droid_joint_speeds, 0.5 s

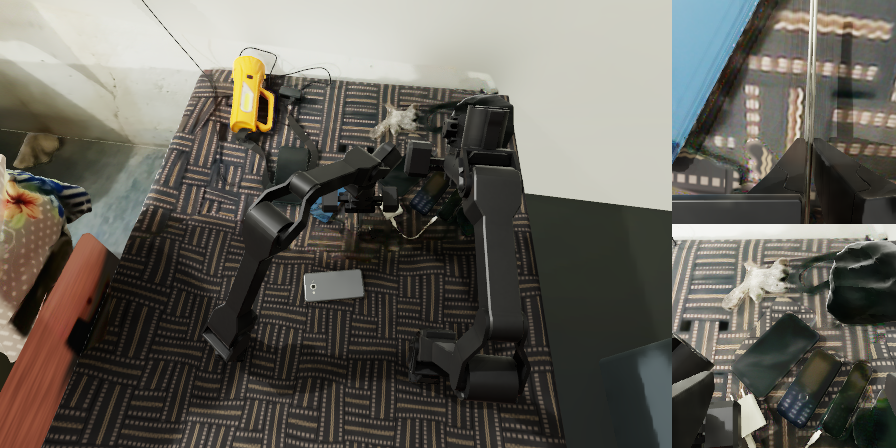R joints 2 70 78 -48 0 1, 347 -199 314, 77 2 -64, 2 -100 -2, 86. L joints -36 124 94 -52 -7 -42, 372 -38 43, 20 1 -98, 11 -99 1, 2. Camera -164 -16 897, 50 3 -87, 10 -99 2

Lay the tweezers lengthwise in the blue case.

[0.00, 0.00, 0.00, 0.00, 0.00, 0.00, 0.00, 0.14, -0.07, 0.02, -0.04, 0.03, 0.44, 1.00]
